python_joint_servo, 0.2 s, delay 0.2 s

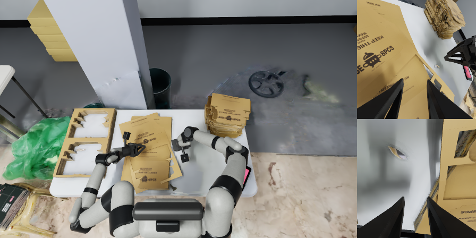R joints -58 22 -78 -77 -67 -39 -43, 443 -34 102, 17 5 -98, -24 97 1, 33. L joints 16 54 8 -119 63 44 -32, 432 192 145, 47 -75 -46, -45 -65 61, 34. Camera -81 -35 1260, 53 1 -85, -1 -100 -1
right.servo_j([-1.008, 0.383, -1.366, -1.336, -1.162, -0.683, -0.755])
right.gripper.move(0.033)
left.servo_j([0.282, 0.937, 0.147, -2.076, 1.100, 0.759, -0.555])
left.gripper.move(0.034)

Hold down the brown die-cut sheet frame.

right.servo_j([-1.011, 0.276, -1.354, -1.233, -1.207, -0.721, -0.716])
right.gripper.move(0.031)
left.servo_j([0.372, 0.906, 0.245, -2.069, 1.183, 0.733, -0.527])
left.gripper.move(0.035)
